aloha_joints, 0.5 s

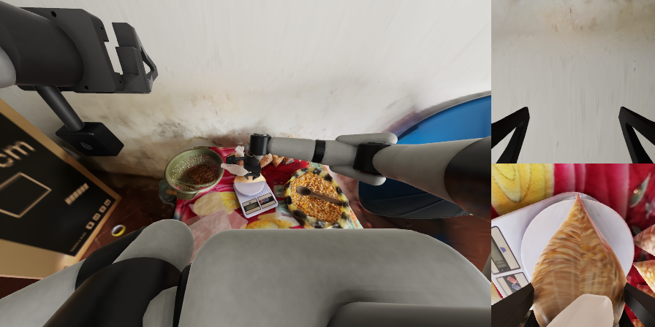R joints -53 18 -70 -99 -10 66 -63, 466 33 82, 0 9 -100, 100 4 1, 56. L joints 41 80 134 -130 9 -64 -73, 319 251 522, 95 1 -33, -1 100 1, 89. Torso joints 549. Base. Camera 62 60 574, 70 -1 -72, -1 -100 1
[0.708, 1.399, 2.347, -2.275, 0.164, -1.115, -1.267, 0.99, -0.919, 0.307, -1.220, -1.733, -0.174, 1.155, -1.100, 0.62, 0.549, 0.000, 0.000, 0.000]

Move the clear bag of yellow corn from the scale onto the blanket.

[0.708, 1.399, 2.347, -2.275, 0.164, -1.115, -1.267, 0.99, -0.966, 0.347, -1.242, -1.818, -0.164, 1.165, -1.133, 0.18, 0.549, 0.000, 0.000, 0.000]
